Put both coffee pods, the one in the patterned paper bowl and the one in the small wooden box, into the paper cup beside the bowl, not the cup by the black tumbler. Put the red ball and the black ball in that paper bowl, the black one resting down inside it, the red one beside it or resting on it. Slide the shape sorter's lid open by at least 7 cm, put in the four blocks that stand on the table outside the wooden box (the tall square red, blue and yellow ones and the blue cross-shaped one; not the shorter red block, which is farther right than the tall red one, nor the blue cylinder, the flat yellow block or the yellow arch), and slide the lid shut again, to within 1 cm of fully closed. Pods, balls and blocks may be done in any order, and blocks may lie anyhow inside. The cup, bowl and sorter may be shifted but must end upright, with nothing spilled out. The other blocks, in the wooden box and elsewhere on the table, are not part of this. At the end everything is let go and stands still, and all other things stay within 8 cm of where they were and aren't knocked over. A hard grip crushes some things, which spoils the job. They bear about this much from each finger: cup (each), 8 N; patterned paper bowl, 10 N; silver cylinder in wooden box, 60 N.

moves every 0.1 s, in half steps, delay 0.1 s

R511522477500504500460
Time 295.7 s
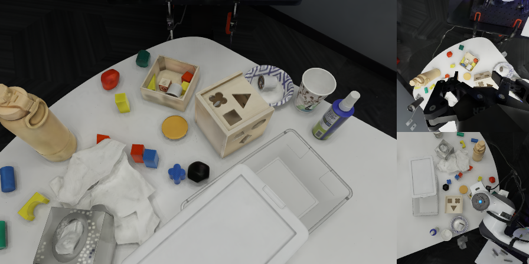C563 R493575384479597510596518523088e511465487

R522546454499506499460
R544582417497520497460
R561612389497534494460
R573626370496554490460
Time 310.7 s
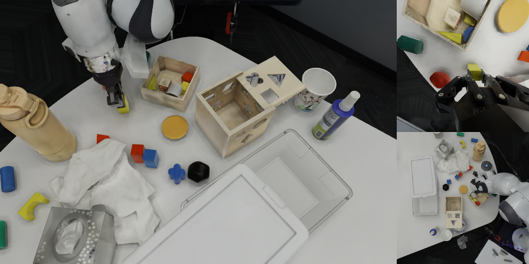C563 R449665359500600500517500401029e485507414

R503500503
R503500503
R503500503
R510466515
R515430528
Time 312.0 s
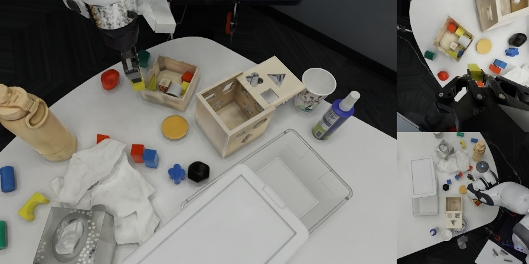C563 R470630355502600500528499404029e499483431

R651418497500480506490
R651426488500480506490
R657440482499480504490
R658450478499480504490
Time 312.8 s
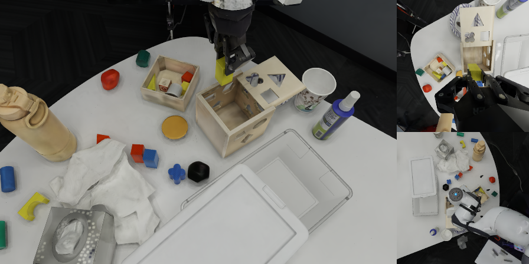C563 R521616348503600501551499414029e514477438

R565570479499494507490
R524578484497500506490
R494552489496502504490
R483524495494504506490
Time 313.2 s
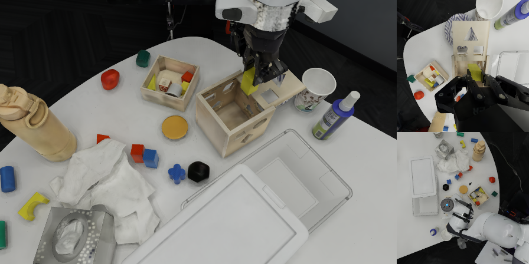C563 R533625347502600503555501417029e519481432

R484500493493504504490
R487488490493502504490
R490486490493502504490
R490486490493502504490
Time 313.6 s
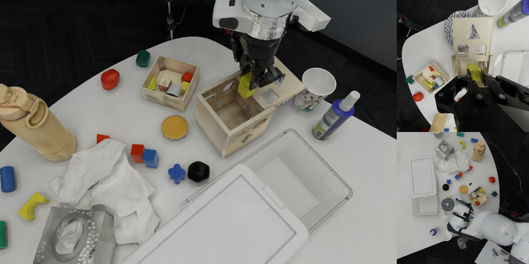C563 R532628348502600503555502416029e519483430

R490488493493502504490
R490488493493502504490
R493488496494502503490
R494490500
R499492504
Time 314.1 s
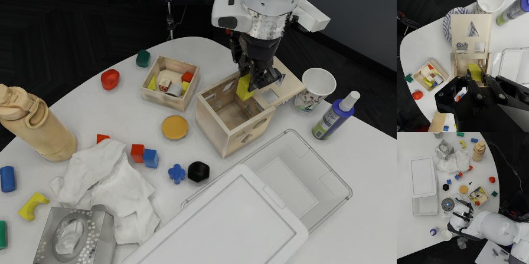C563 R531628346501600501555500416029e519483430

R499496507
R500498508
R500500506
hold
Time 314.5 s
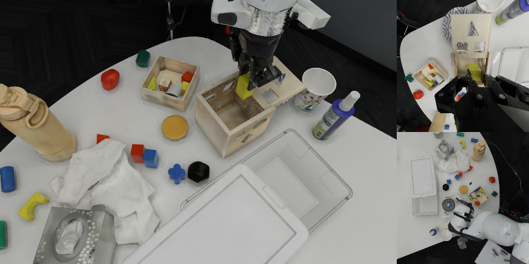C563 R531627346501600500554500416029e519482431

hold
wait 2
R499532496
R496564493
R497590492
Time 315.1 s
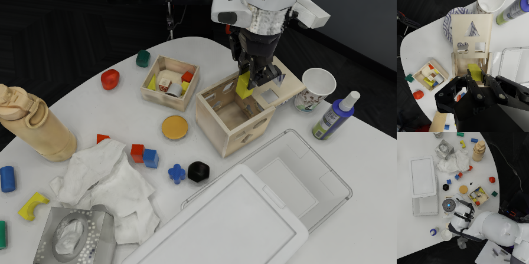C563 R531627347501600500554500416029e519482431

R500608489
R501612487
R503610483
R504606479
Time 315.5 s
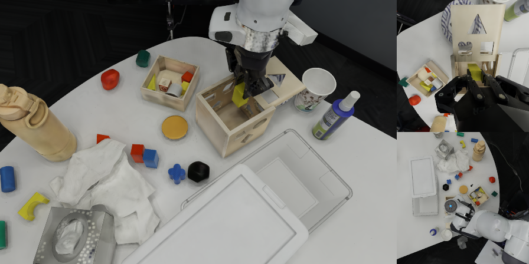C563 R530640348500600500554500416029e520488424

R505604477
R507586479
R508572480
R507546487
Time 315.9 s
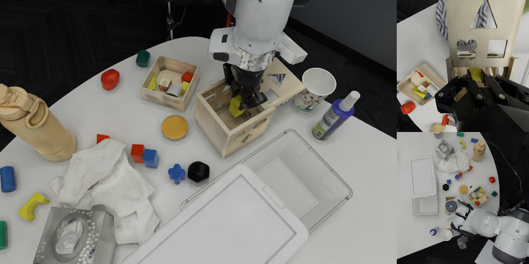C563 R529652348499600500554501416029e522496418

R507528493
R508518494
R507514493
R508514494
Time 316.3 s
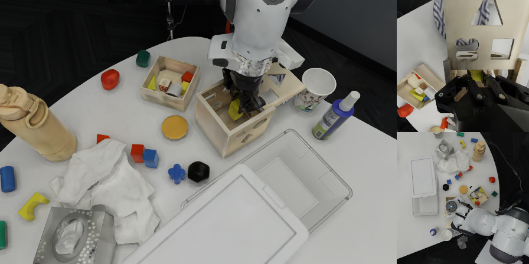C563 R529655348499600500554501416029e522498416

R508514494
R508514494
R508514494
R507514493501500499514
R504512493501502499506
R503508494501500499506
R501504496
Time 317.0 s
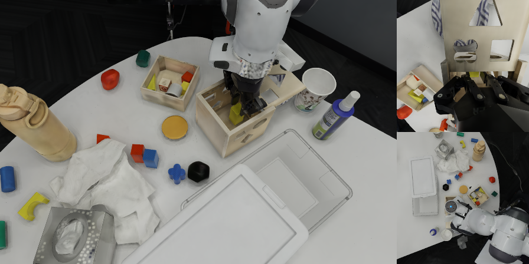C563 R530656347499600500554500416035e522499415

hold
hold
R499498504
R499498504
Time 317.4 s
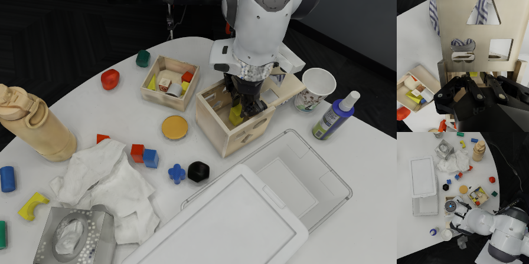C563 R531657346500600500554500416034e522500414

R499498504
R499498504
R499498504
R500498503
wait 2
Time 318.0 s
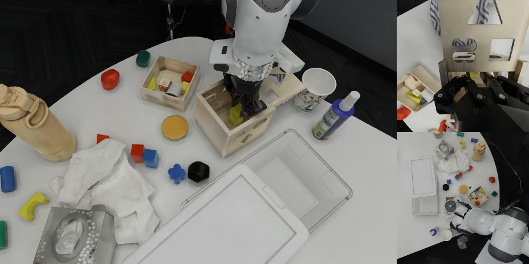C563 R530657347500600501554501416034e522500415

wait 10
R497464514
R496430527
R496390527
R495362526
R495358520
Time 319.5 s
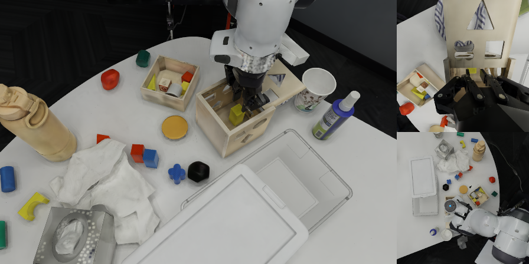C563 R531648347500600501554501416034e521494419

R492364517
R457396486499506501500
R424426457500510503500
R377466428500522503500
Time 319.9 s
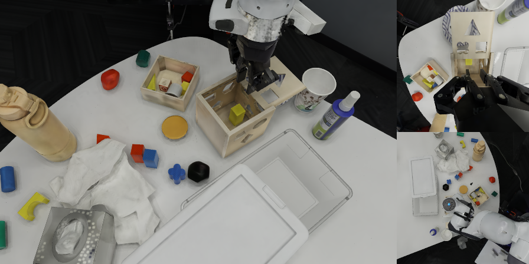C563 R529628346501600501553500415034e518483429

R346496406500532503500
R336526396500542503517
R343550392500550503517
R353574393501554501514
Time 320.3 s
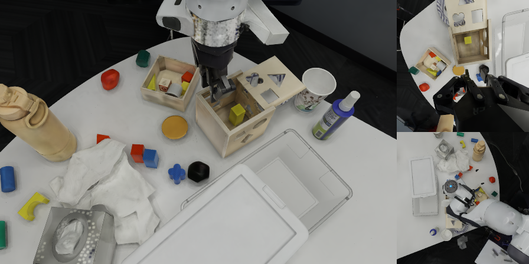C563 R507623335501600500538500408043e513485427

R360586394501558501505
R366602397500560503500
R366614400500558503500
R389628417501552504500
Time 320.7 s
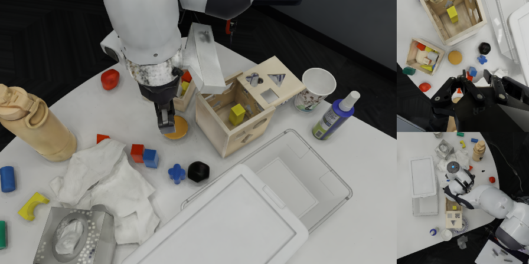C563 R485632323502600500511500401052e506497416

R410636432501544504500
R449628455501530504500
R478614473500520506500
R497574489499512504500
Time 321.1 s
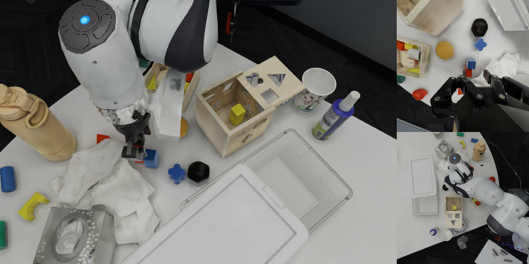C563 R472648317502600501492502400052e501512407

R504540499497508506500
R504518496494506506500
R501510493494506506500
R500510494496506504500
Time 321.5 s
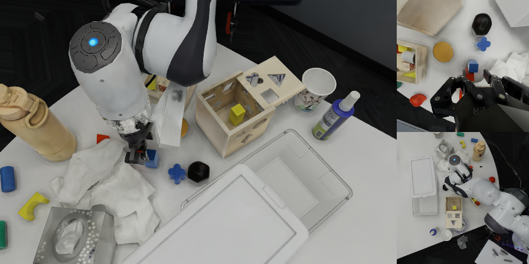C563 R473654317502600502490502401052e501517405

R500510497496504504500
R499510499497504506500
R499510499497504506500
R499510499497504506500
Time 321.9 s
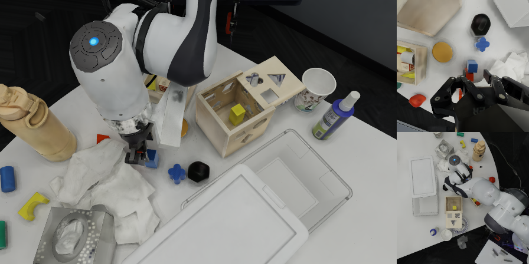C563 R473654317502600501489502401052e501517405

R497510500
R496508501
R493506502
R494502500
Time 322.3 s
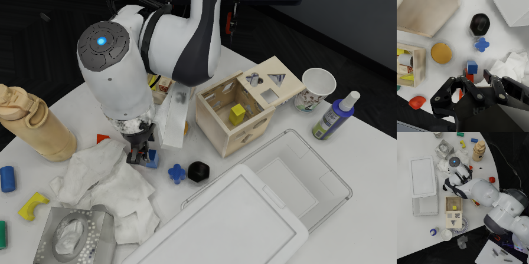C563 R473655317501600500487500401052e502517405

R496502499
hold
hold
hold
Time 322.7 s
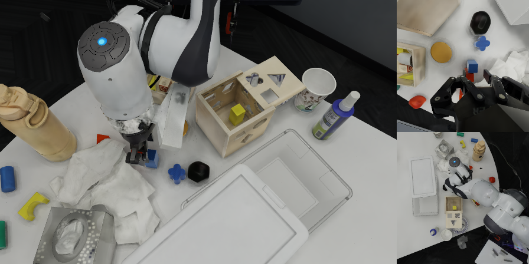C563 R472655317500600500487500401052e502518405

R501532487
R503562477500502500500
R501572479
R500568483
R501544493
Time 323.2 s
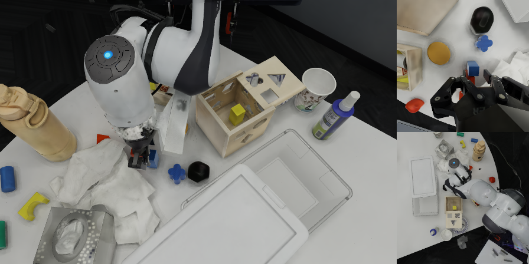C563 R472661317499600501487501401052e502522404

R504520499
R506502497
R507494496
R507494496
